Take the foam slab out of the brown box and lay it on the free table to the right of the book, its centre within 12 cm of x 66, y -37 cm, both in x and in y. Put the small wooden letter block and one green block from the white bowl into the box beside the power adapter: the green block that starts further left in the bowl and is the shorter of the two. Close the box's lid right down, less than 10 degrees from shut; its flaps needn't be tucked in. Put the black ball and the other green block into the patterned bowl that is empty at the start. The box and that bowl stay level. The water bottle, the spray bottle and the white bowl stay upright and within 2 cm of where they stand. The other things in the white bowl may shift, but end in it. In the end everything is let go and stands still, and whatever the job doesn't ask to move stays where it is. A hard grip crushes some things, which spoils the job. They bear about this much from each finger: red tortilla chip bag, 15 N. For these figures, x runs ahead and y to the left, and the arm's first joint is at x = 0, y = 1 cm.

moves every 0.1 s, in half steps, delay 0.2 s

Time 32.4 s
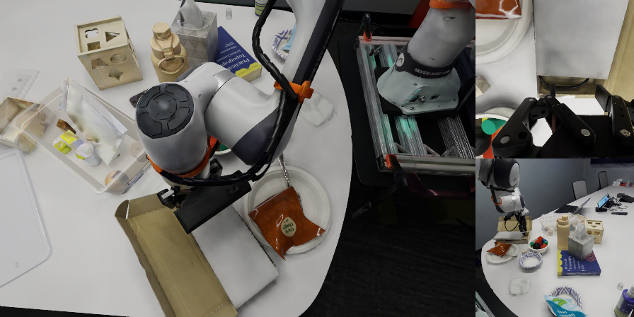C563 R474655305496600505419500442062e552531374

R498500509
R499500507
R500500506
hold
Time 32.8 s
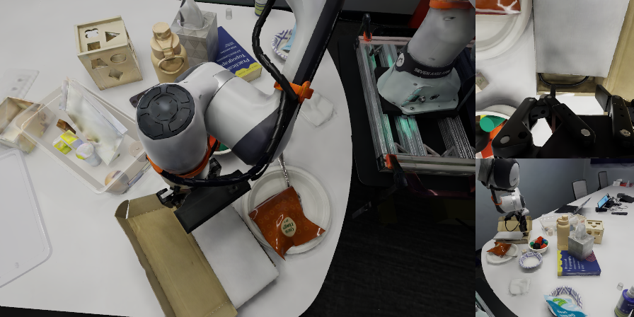C563 R474655306495600506419499441062e552531373

hold
hold
hold
R501512499
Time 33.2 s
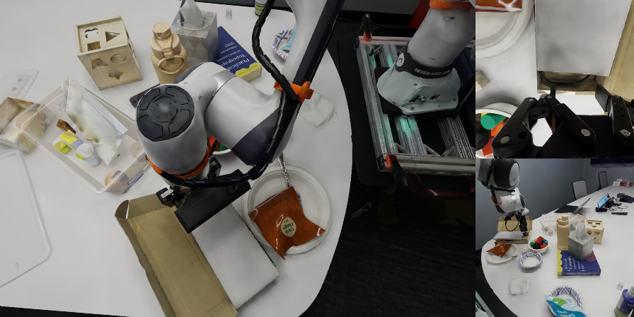C563 R474655306495600507420500441062e552531373

R503524500
R503530500
R500534497
R497530495
